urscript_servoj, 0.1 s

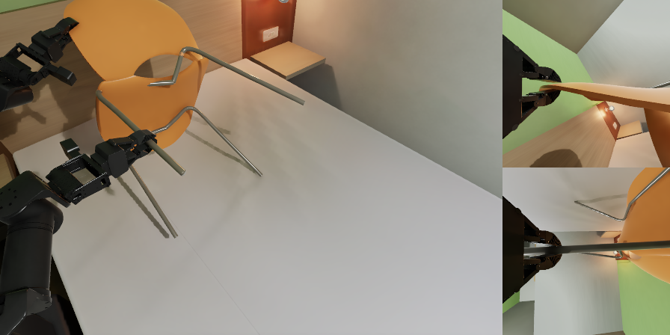R joints -82 -48 76 -117 12 58 17, 669 -133 527, 97 20 -11, 12 -4 99, 15. L joints -74 51 -57 -96 -81 38 -47, 688 374 683, 90 35 27, 3 57 -82, 16. Camera 499 -760 1042, 44 51 -73, 76 -65 0
servoj([-1.4242, -0.8322, 1.3189, -2.0496, 0.2082, 1.0041, 0.2938]) # right
rq_move(214) # right
servoj([-1.2909, 0.8848, -0.9918, -1.6781, -1.4061, 0.6657, -0.8287]) # left
rq_move(212) # left

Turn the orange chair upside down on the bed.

servoj([-1.4784, -0.8156, 1.3837, -2.0649, 0.2519, 1.0495, 0.3568]) # right
rq_move(255) # right
servoj([-1.2219, 0.9232, -0.9632, -1.7466, -1.3782, 0.7446, -0.7749]) # left
rq_move(255) # left
